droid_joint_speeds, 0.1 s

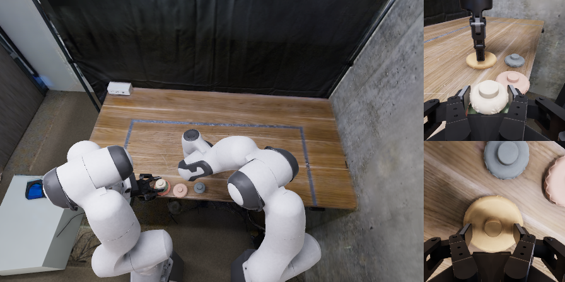R joints 25 27 12 -123 -10 149 149, 450 94 37, 0 0 -100, -50 87 0, 58. L joints 17 18 18 -154 -78 107 127, 344 259 62, 38 -83 -40, -91 -42 0, 50. Camera -87 7 1215, 52 0 -86, 4 -100 2

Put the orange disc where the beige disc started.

[0.00, 0.00, 0.00, 0.00, 0.00, 0.00, 0.00, 0.78, 0.03, 0.15, -0.03, 0.06, -0.05, -0.01, 0.08, 0.88]
